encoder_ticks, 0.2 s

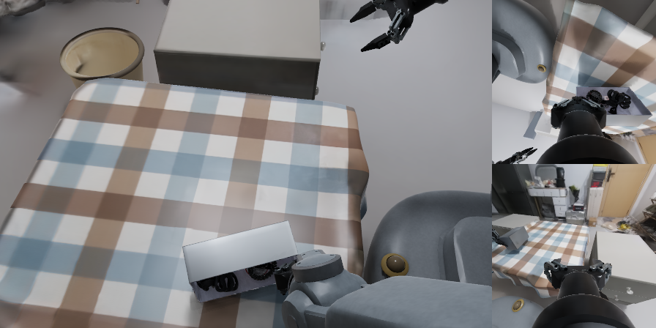R joints -114 61 47 114 25 -7 -15, 297 -331 205, 79 19 -58, 24 -97 0, 101. L joints -3 -37 88 -82 125 1 -24, 374 160 84, 11 -61 -79, 93 33 -13, 2. Camera 404 569 851, 9 -62 -78, -99 -14 0
751,2738,2587,3347,2336,1966,1872,101,2019,1624,3044,1114,3472,2056,1778,2

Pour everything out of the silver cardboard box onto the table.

751,2738,2587,3347,2336,1966,1872,101,2070,1619,3047,1202,3513,2224,1747,0
